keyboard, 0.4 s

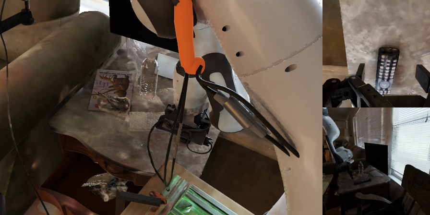R 166 777 632, 14 96 23, -92 4 39, 73. Camera 875, 8 73 68, 99 -10 0

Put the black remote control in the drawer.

> d9 f1 w5 i1 e2 x1
